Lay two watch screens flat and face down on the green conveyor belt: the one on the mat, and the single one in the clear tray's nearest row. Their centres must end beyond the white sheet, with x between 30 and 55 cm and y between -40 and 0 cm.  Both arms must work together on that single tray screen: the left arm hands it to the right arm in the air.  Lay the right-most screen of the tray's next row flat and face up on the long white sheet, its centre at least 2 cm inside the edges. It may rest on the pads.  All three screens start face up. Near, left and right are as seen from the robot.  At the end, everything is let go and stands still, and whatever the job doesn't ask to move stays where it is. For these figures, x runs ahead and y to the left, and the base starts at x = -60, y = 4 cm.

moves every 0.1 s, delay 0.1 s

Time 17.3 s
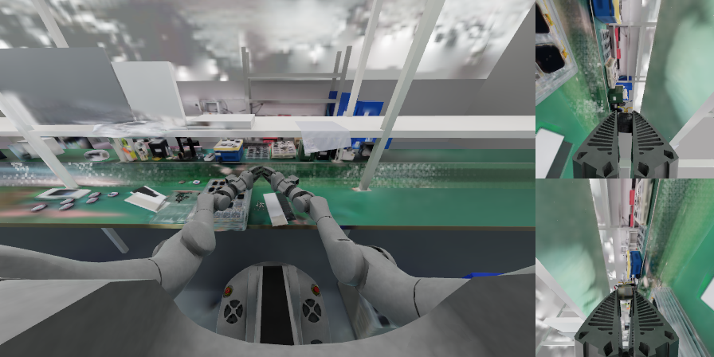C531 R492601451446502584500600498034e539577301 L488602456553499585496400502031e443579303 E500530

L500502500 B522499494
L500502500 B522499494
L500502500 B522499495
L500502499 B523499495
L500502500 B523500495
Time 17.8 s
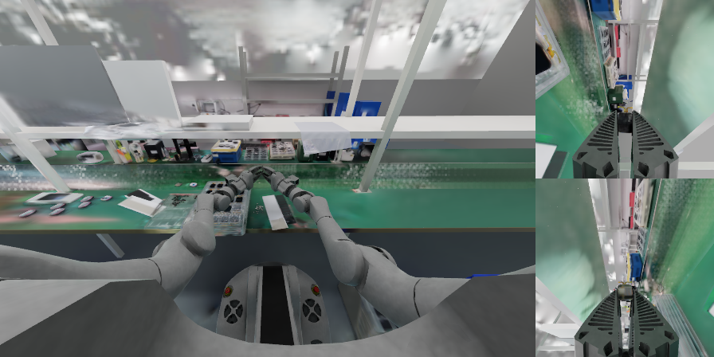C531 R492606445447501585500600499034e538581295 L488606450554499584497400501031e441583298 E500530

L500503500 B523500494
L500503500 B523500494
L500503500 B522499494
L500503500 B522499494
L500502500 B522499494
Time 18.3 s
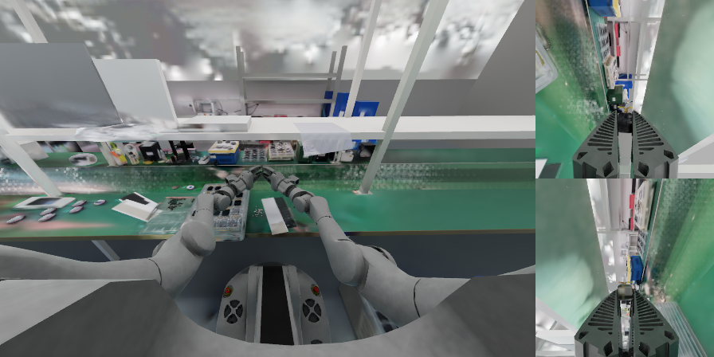C531 R492605447446501584500600498034e540580297 L489605452553499585496400502031e444582299 E500530

L500502500 B522499495
L500502500 B522500495
L500502500 B523500495
L500502500 B523500494
L500502500 B523499494
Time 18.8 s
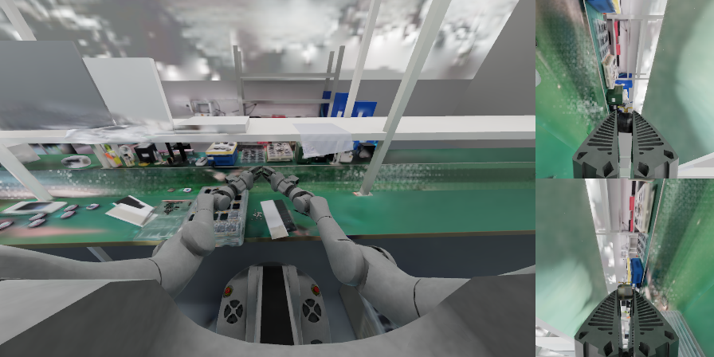C531 R493601447445501584500600498034e542577297 L489602451552499585496400501031e445579298 E500530

L500502499 B523499494
L500502500 B522499494
L500502500 B522499494
L500502500 B522500495
L500502500 B522500495
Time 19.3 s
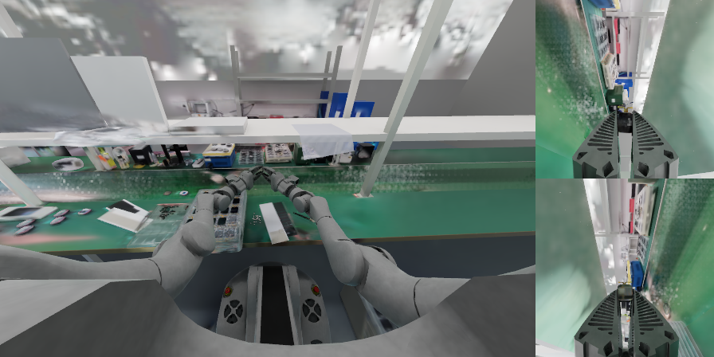C532 R494606448446502584500600498034e542581298 L490606453553500585497400502031e445583300 E500530

L500502500 B522500495
L500502500 B523500494
L500502500 B523499494
L500502500 B523499494
L500502500 B523499494
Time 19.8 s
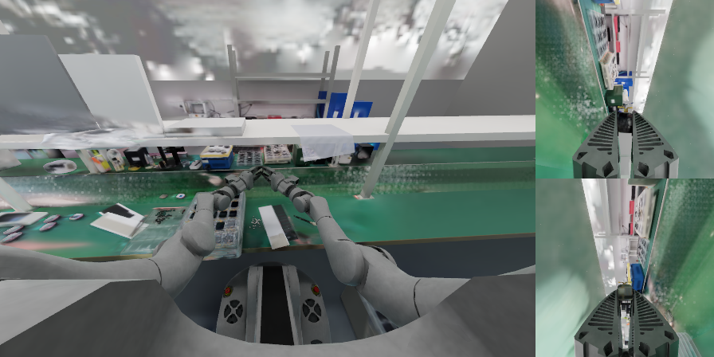C531 R492606448447502585500600498034e539582297 L489607453554499584496400502031e442584300 E500530

L500502500 B517499496
L500502500 B512499498
L500502500 B508499499
L500502500
L500502500
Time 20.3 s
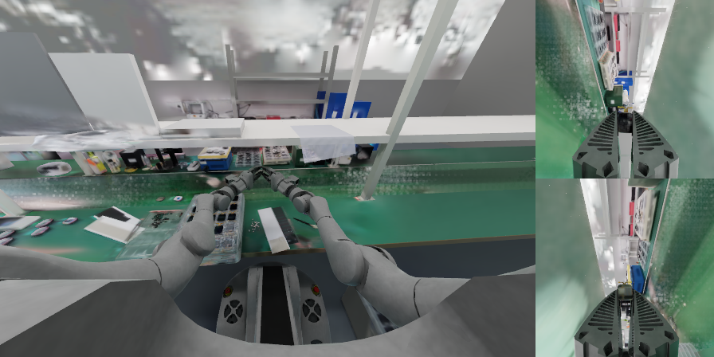C531 R495605446446502584500600498034e542581295 L491606450553499585496400502031e446583298 E500530

L500502500
L500502500
L500502500
L500502500500500500517
L500502499500500500517
L500500500500500500510
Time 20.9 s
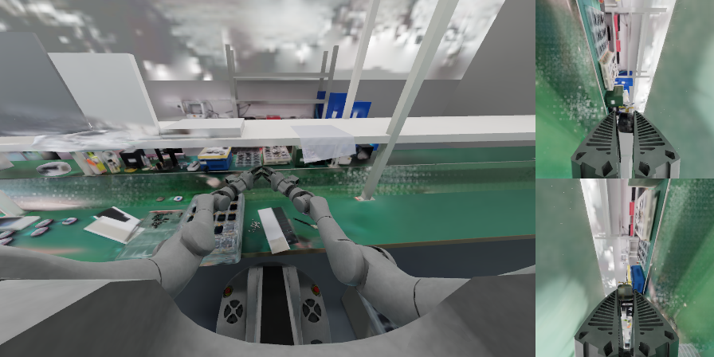C531 R495605446446501584500600499034e542581295 L491606450553500585497400502046e446583297 E500530

hold
R503502496500500498500 L498500493
R506503492500500497500 L494500487
R507510493500499493500e512512490 L488501479500500501500e501518477
R508514496500498488500e515510494 L484502473500500503500e500520471
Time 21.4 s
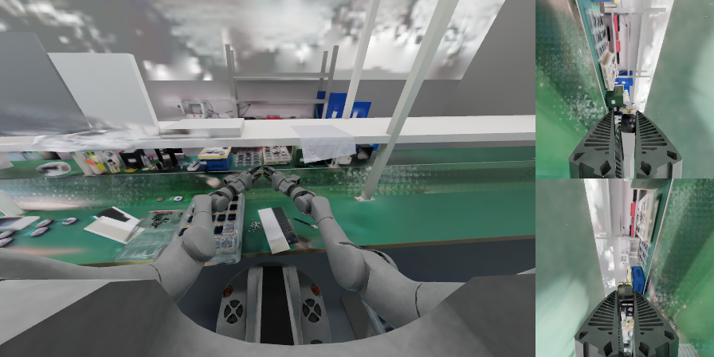C531 R495604444446502584503600500034e543582294 L489605447553500585498400501046e447586294 E500530

R518516502500500484500 L480508469499500509500
R514515502500499483500 L480508468499500512500
R507511500500499489500 L489503477500500508500
R508510501500499488500 L488504477499500509500
R509512502500498483500 L485504472499500514500e491512472
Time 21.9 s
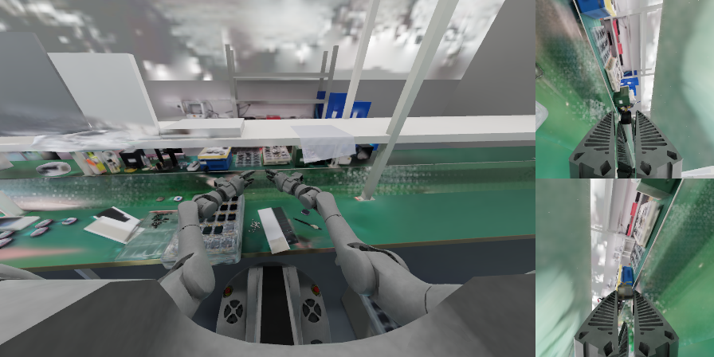C531 R500610444446515583528596500034e549585293 L479608433551511585516401503046e448594280 E500530

R507507502500499488500 L490502480500500509500e487509478
R508507503501499488500 L483509480499499510500
R509512503501498483500 L480506475499499514500
R513512504501498481500 L482504470500499516500
R513511505501498481500 L483506470499500517500e482507471
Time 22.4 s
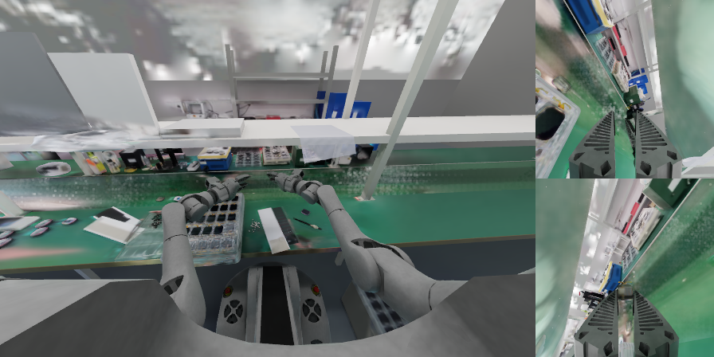C531 R504616445450529582552585502034e552585294 L472609422546523586538408504046e444598269 E500530

R512511505501498481500 L482509469498500517500e478505471
R513510505501498480500 L477509469499499518500
R513511505501498480500 L482507468500499517500
R513510506501498481500 L485508467499500517500
R513511506501498481500 L486508466498500517500e483500471
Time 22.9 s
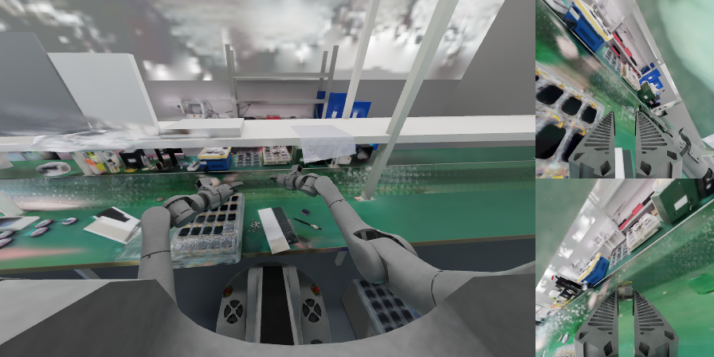C531 R509622447459543580578563506034e555583297 L463612407536537586564424506046e438600255 E500530

R514512505501499481500 L486507466499500518500e480499470
R514513505500499481500 L486506466499499517500
R514513505500498481500 L485508466499499517500
R514513506501498480500 L489507464499500517500e481494468
R515514506501499480500 L489508463498500517500e479492468
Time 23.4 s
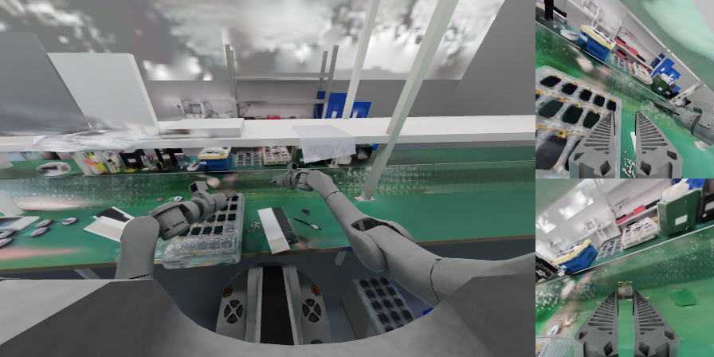C531 R514628449471553580593537510034e556580301 L456614392522547585583445509046e432600242 E500530

R514515506501499481500 L489507463499500517500
R514515507501498481500 L490507463499500517500
R512520508501498483500 L491508463499499517500
R511524510501499485500 L491508463499499517500
R506514507501500492500 L495506476499500510500
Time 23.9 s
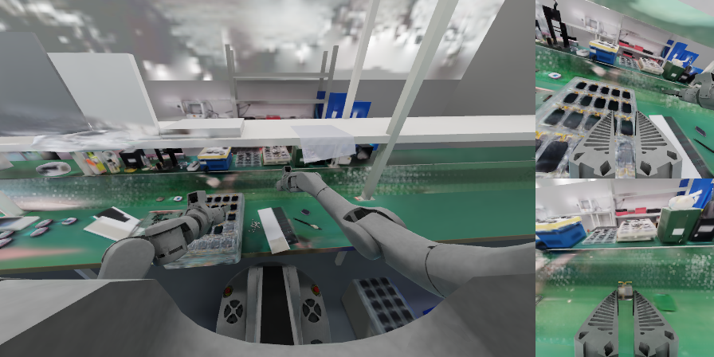C531 R520641452488559580599502514034e553576304 L450617372503553585596476511046e424595226 E500530

R501506505 L496507479499500509500e485489484
R501508504 L493507477499500511500e484487483
R501510503 L494507476499500510500
R501505503 L497511484499500507500
R500501503 L499514490499500504500
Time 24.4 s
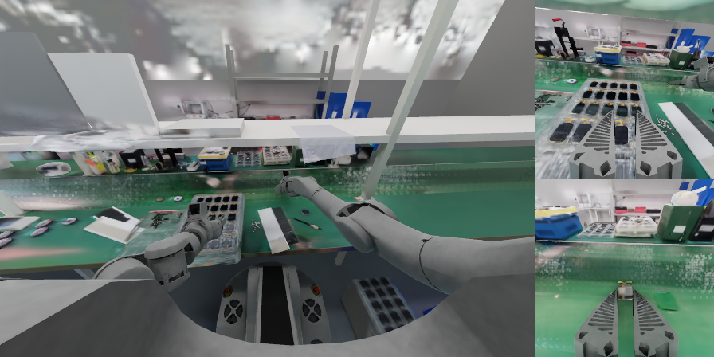C531 R520645453489559580599501513034e550573306 L448620363495554584599492512046e418590218 E500530

R501500502 L498513493
R501499502 L499511494500501502500
R501500502 L501509495
L501508495499500501500
L501508496499500501500
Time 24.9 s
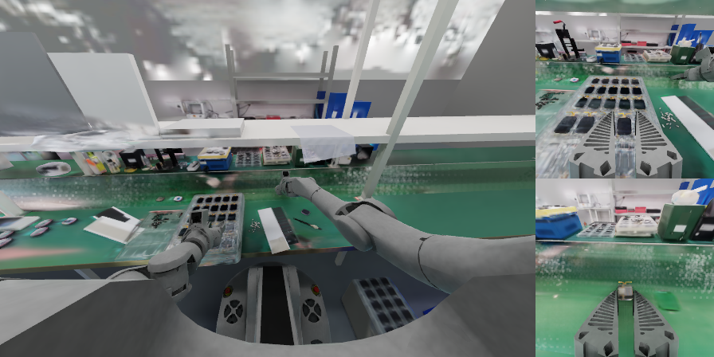C531 R520645453489559580599501513034e549573306 L447625361493554584599495511046e416587215 E500530

R501500501 L499507497
L500507497500500502500
L500505497
L500503498
hold
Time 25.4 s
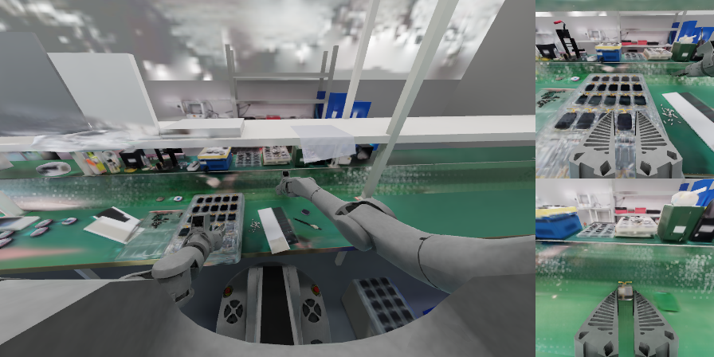C531 R520645453489559580599500513034e549573306 L447627359492554584599497512046e415587214 E500530

hold
hold
R500501500500500500519 L500503501
R500501500500500500519 L500505503500498500500
R500500500500500500512 L502504503
L501503504
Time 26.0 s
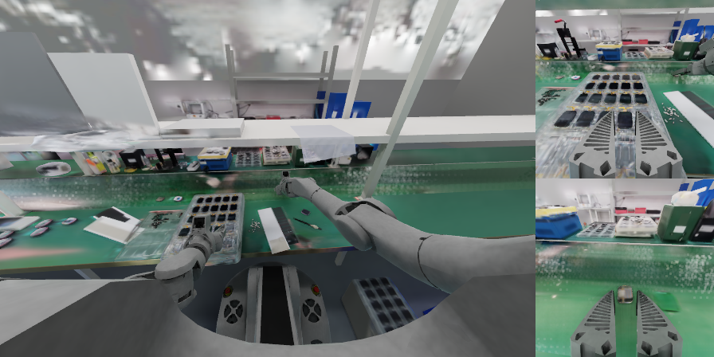C531 R520645453489559580599500513051e549573306 L447629360490554583599498513046e416587215 E500530

L500504504500499500500
L501503503
L500503502
L500505501
L502504501
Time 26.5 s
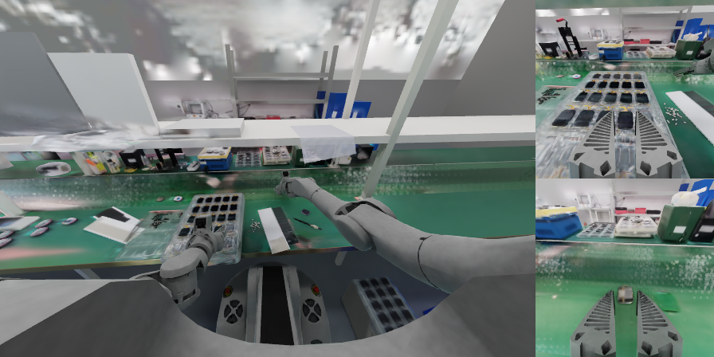C531 R520645453489559580599500513051e549573306 L446631361489554583599498514046e416588216 E500530

L502504500
R500500500 L500500500
hold
hold
L502501500
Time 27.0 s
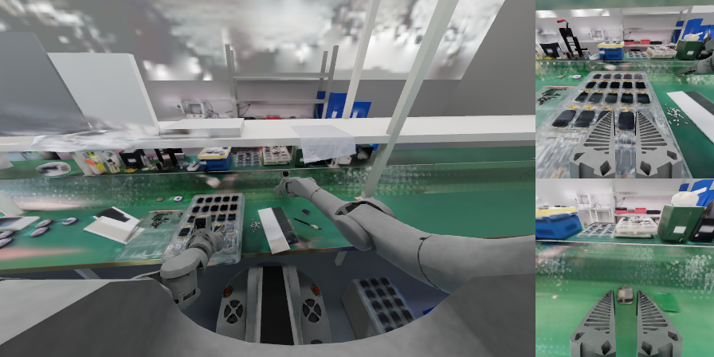C531 R520645453489559580599500513051e549573306 L446631361489554584599498515046e416588216 E500530

L502501500
hold
L504502500
L506502500500500499500
L500500500
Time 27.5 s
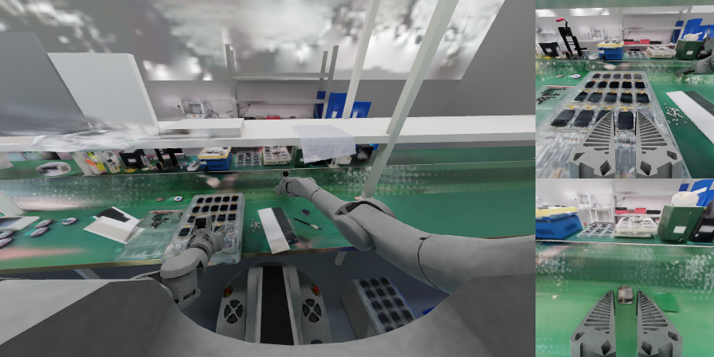C531 R520645453489559580599500513051e549573306 L447632361490554583599497514047e416588216 E500530

L500500500
L502501499
hold
L497500500
L497500501
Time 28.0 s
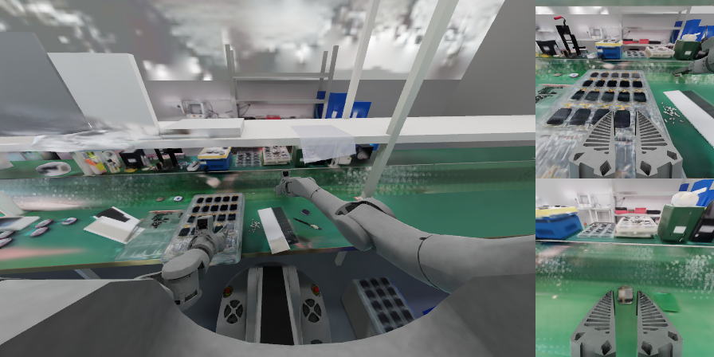C531 R520645453489559580599500513051e549573306 L448632361490554583599496514047e417588216 E500530

L497500501500500501495
L499500500500500501495
L499500500500500500490
L500500500500500500490
L500501500500500500490
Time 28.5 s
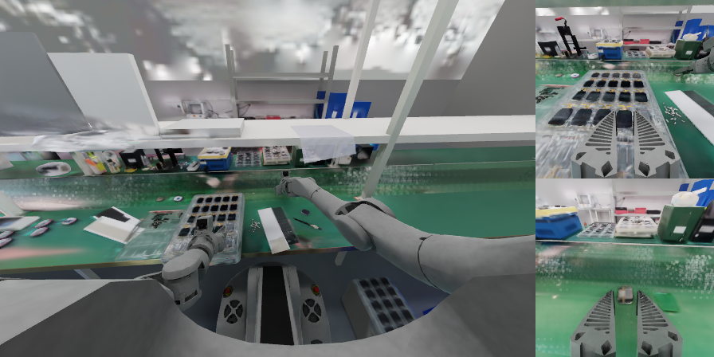C531 R520645453489559580599500513051e549573306 L447632361489554583599497514033e417588216 E500530

L502501500500500500490
L502500500500500500495
L502500500500501500495
L501500500500501500495
L501500500500500499505
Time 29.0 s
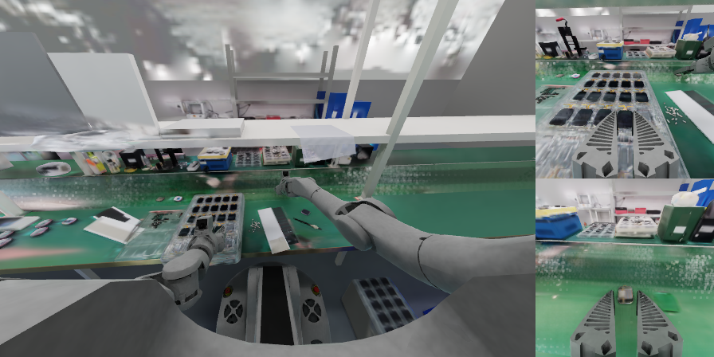C531 R520645453489559580599500513051e549573306 L447632361489554584599498514033e417588216 E500530

hold
hold
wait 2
R500494498 L501493500
R501489496 L501485500
R504489490500498501500 L510479505500502500500
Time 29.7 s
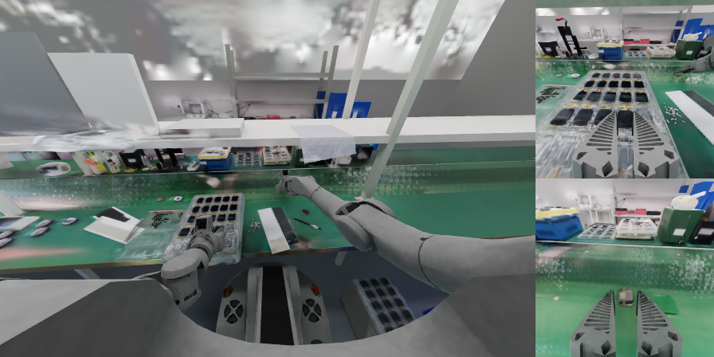C531 R520641453489558581599499514051e552575305 L448630360490554583599497514033e417589217 E500530

R506490485500497501500 L515477511
R510495480500495501500 L524482516501503500500
R511499477500493501500 L530488519501504500500
R512502479499494500500 L527493518500504500500
R513503478499493500500 L526495519501504500500
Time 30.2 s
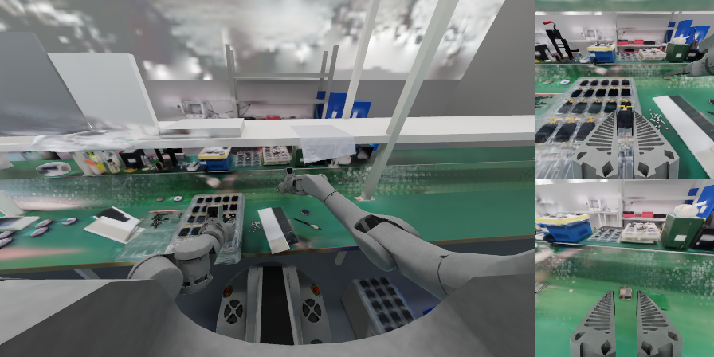C531 R522636446481557580597500522051e562582300 L459624366495555584600497508033e421594226 E500530

R512502476500491501500 L528496519501504500500e517511525
R515503475500491501500 L526497519501503501500e519511525
R515504474500491501500 L529498519501503500500
R516503475501491500500 L528500520501503501500
R515503476501491500500 L526500520501503501500
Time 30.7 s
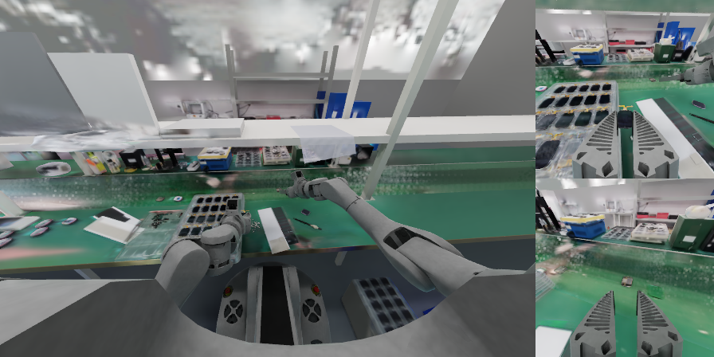C531 R528636433467556576592500540051e579586291 L477624375502554584600497500033e428598239 E500530

R515501477501491501500 L526503520501503501500
R516501476501491501500 L526505520501503501500
R516501477501492501500 L525505520501503500500
R516501477500491501500 L524510519501503500500
R516500477500491500500 L524515518501503500500
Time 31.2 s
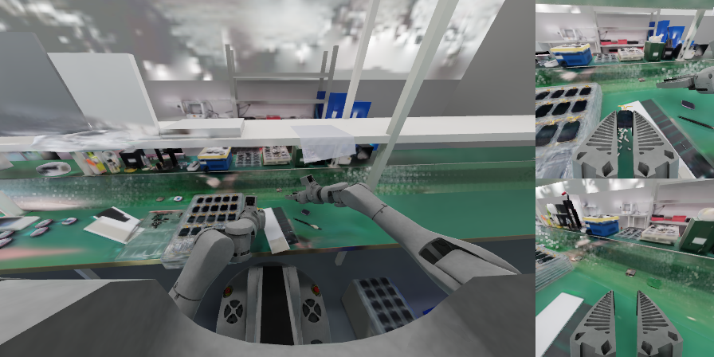C531 R534636422453554570583501555051e594585283 L491629383508554584600497493033e432600251 E500530

R518499479501491500500 L522516517501503501500
R520500476501490501500 L517520516501502501500
R525500475501490501500 L515525514501502500500
R523501480501492500500 L510521510
R523502482501492500500 L502514506501500501505
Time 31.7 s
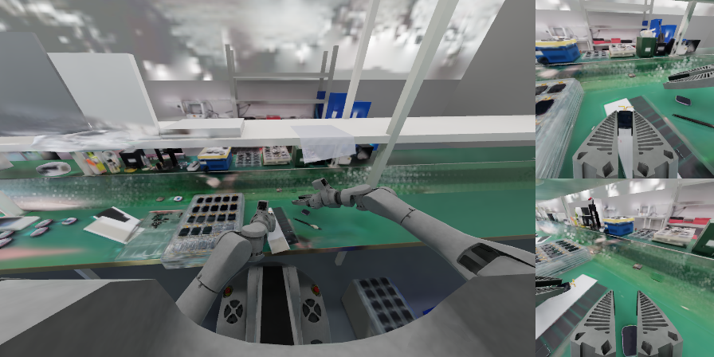C531 R542634411441553561573501569051e606582277 L502641389512554583599497488030e434599257 E500530

R523502483501492500500e511496491 L499509504
R523503485501494500500e508497492 L498507503
R514504488501495500500 L497504503
R511507492501497499500 L497501502
R508509494500498500500 L498500502
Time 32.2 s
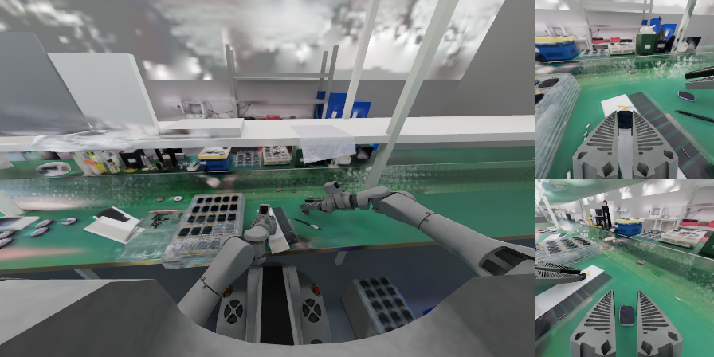C531 R550635405435551556565500576051e610580275 L502645390512554583599498488029e434599257 E500530

R506512493500498500500 L498500502
R504511494 L498500502
R502509494500498500500 L498499502
R502510493 L498499502
R502509495500498500500 L498499502
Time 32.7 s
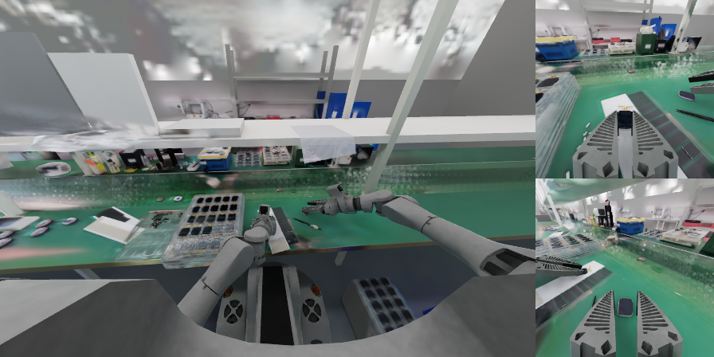C531 R553638403434551555563500577051e610580274 L502645390512554583599498488029e434599257 E500530

R502508495 L498500502
R501506496
R500503498
R500503497
R499503497
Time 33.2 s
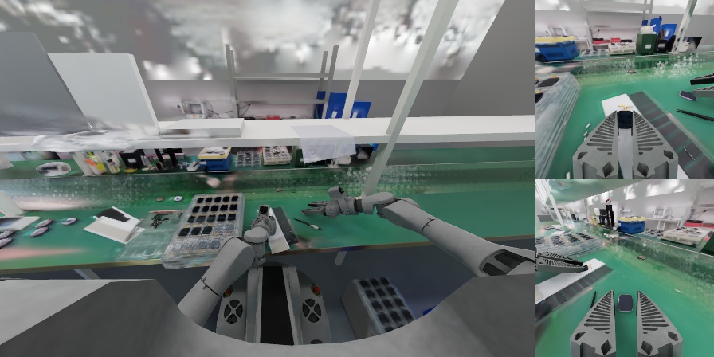C531 R554640402433551554562499578051e609580274 L501645390511554584599498488029e434599257 E500530

R499503497
R499503497
R500503497
R500502498
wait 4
R499501502 L500500500500500500522
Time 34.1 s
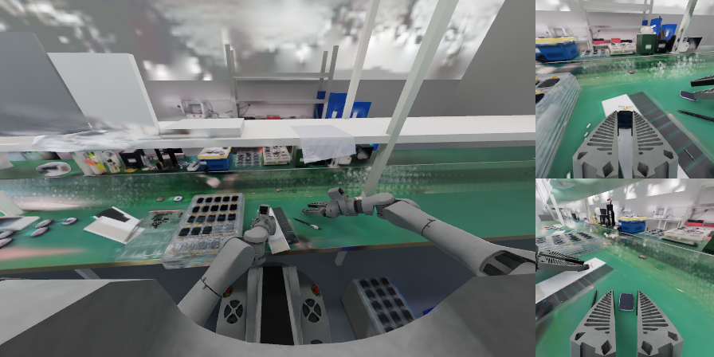C531 R553641401433551554562500578051e609580274 L501645390511554584599498488029e434599257 E500530

R497503503500502500500 L500500500500500500522
R497501505 L500500500500500500513
R496502503499502501500
R497503504499503500500
R497502504
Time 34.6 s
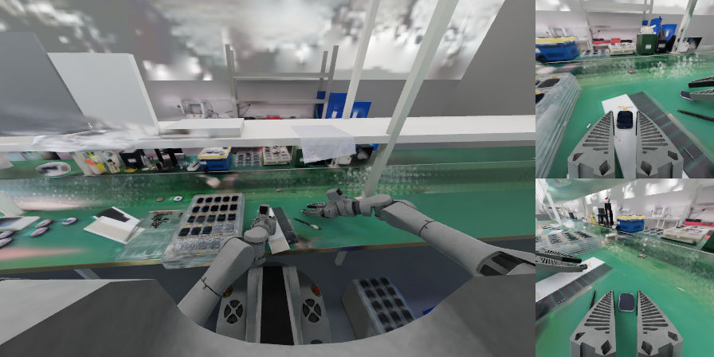C531 R553643403435552555565499576051e608581274 L501645390511554584599498488050e434599257 E500530

R497503501
R499506501500501501500
R500505502
R499504501
R499502501
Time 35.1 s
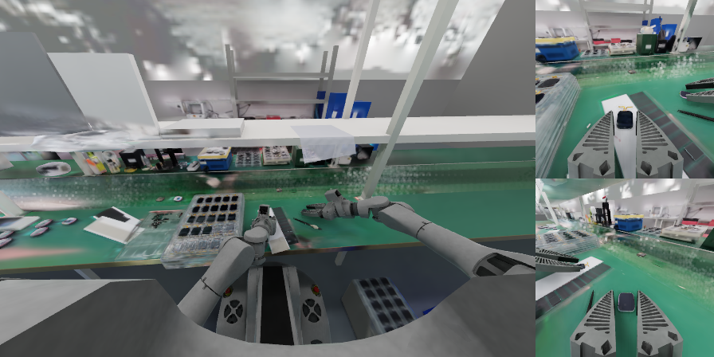C531 R552645403435551556565500576051e607582274 L501645390511554584599498488050e434599257 E500530

R500502501
R500502501
hold
R500501501
R500502501
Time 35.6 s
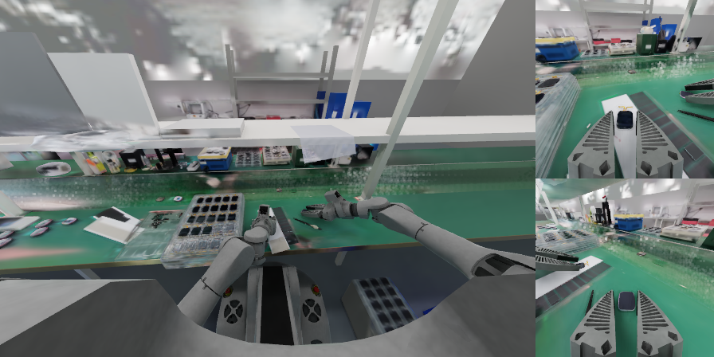C531 R552646403435551556565500576051e607582274 L501645390511554584599498488050e434599257 E500530

R499502501
R500500500
hold
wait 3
R500501500500500500495
R500501500500500500495
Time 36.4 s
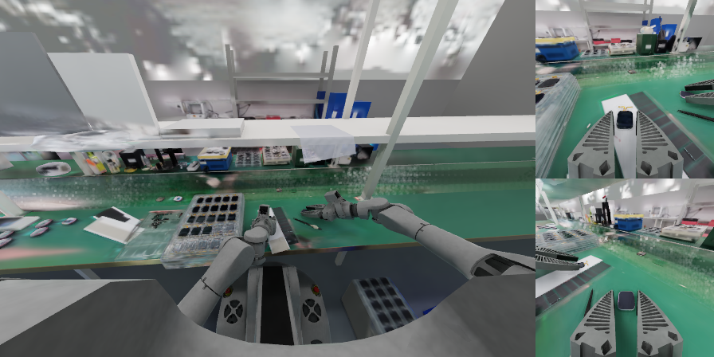C531 R552646403435551556565500576050e607583274 L501645390511554584599498488050e434599257 E500530

R500501500500500500490
R500501500500500500490
R500501500500500500490
R500501500500500500490
R500501500500500500490
